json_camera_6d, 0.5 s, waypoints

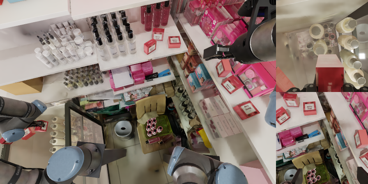R 272 -113 417, 7 -7 99, 100 5 -7, 88. L -701 243 911, 5 41 91, 100 -8 -2, 31. Camera 937, -5 -41 -91
{"right": {"position": [0.272, -0.113, 0.417], "rotation": [0.045, -0.996, -0.078, 0.996, 0.051, -0.071], "gripper": 0.088}, "left": {"position": [-0.701, 0.243, 0.911], "rotation": [-0.063, -0.908, 0.414, 0.997, -0.079, -0.020], "gripper": 0.031}}

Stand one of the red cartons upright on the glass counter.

{"right": {"position": [0.272, -0.113, 0.417], "rotation": [0.045, -0.996, -0.078, 0.996, 0.051, -0.071], "gripper": 0.088}, "left": {"position": [-0.697, 0.274, 0.859], "rotation": [-0.124, -0.901, 0.415, 0.991, -0.134, 0.005], "gripper": 0.000}}
